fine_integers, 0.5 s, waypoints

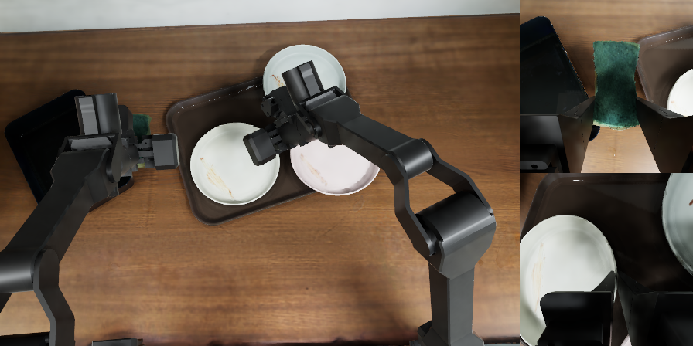R 434 4 28, 25 47 -84, 53 -80 -29, 1. L 394 271 93, 52 7 -85, 4 -100 -6, 39. Camera 67 26 791, 36 1 -93, -4 -100 -2
43432,422,2768,-25895,-6786,-5297,137,39387,27099,9324,-29593,-403,-8345,3942

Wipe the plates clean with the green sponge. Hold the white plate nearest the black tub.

43403,486,2763,-25905,-6766,-5306,0,38060,16909,7428,-29528,10660,-8914,2913
